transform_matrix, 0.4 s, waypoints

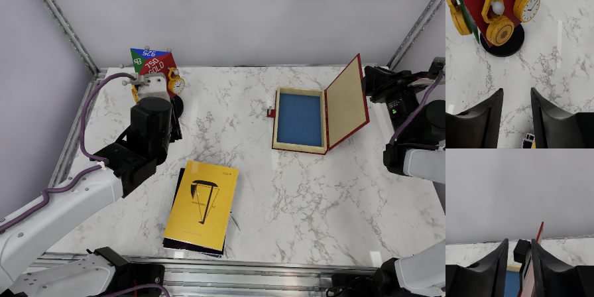R 486 -310 243, 95 15 26, 22 -94 -27, 27. L 363 212 186, 89 14 -43, 14 -99 -1, 32. Camera -3 24 704, 48 7 -87, 5 -100 -5
right matrix: -0.207 0.224 0.952 0.486 -0.317 -0.936 0.151 -0.310 0.925 -0.271 0.265 0.243; gripper: 0.027
left matrix: 0.424 0.142 0.894 0.363 0.047 -0.990 0.135 0.212 0.904 -0.015 -0.426 0.186; gripper: 0.032

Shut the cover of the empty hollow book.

right matrix: -0.195 0.191 0.962 0.488 -0.169 -0.973 0.159 -0.288 0.966 -0.132 0.222 0.246; gripper: 0.025
left matrix: 0.403 0.145 0.903 0.364 0.056 -0.989 0.134 0.213 0.913 -0.003 -0.407 0.192
